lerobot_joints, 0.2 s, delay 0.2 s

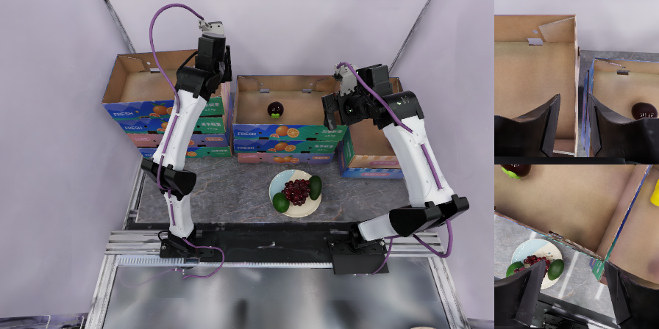R joints 14 82 102 -65 -1 -6, 329 -217 336, 67 21 -71, 34 -94 5, 82. L joints -24 112 139 -54 -23 -11, 483 157 407, 91 2 -42, 2 -100 0, 36. Camera -180 47 955, 49 3 -87, -1 -100 -5
{"right_j1.pos": 14.5, "right_j2.pos": 82.2, "right_j3.pos": 101.6, "right_j4.pos": -65.1, "right_j5.pos": -1.1, "right_j6.pos": -5.8, "right_grip.pos": 96, "left_j1.pos": -24.2, "left_j2.pos": 111.7, "left_j3.pos": 138.6, "left_j4.pos": -53.8, "left_j5.pos": -23.3, "left_j6.pos": -10.9, "left_grip.pos": 43}

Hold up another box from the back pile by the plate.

{"right_j1.pos": 19.2, "right_j2.pos": 80.2, "right_j3.pos": 96.5, "right_j4.pos": -67.0, "right_j5.pos": -1.4, "right_j6.pos": -13.4, "right_grip.pos": 99, "left_j1.pos": -24.2, "left_j2.pos": 111.7, "left_j3.pos": 138.6, "left_j4.pos": -53.8, "left_j5.pos": -23.3, "left_j6.pos": -10.9, "left_grip.pos": 43}
